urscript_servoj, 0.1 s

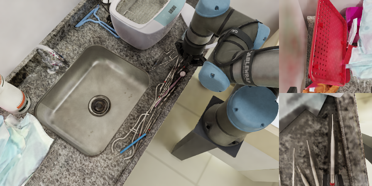R joints -91 -69 -155 -45 91 101, 229 -438 144, 0 0 -100, -98 20 0, 11. L joints -45 -53 -111 -85 71 41, 372 364 538, 50 0 -87, 0 -100 0, 88. Camera 157 4 874, 20 -30 -93, -83 -55 0
servoj([-1.5890, -1.2015, -2.7101, -0.7823, 1.5936, 1.7570]) # right
rq_move(224) # right
servoj([-0.7845, -0.9201, -1.9357, -1.4775, 1.2384, 0.7120]) # left
rq_move(0) # left

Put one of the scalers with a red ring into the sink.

servoj([-1.5905, -1.2237, -2.7196, -0.7527, 1.5930, 1.7568]) # right
rq_move(225) # right
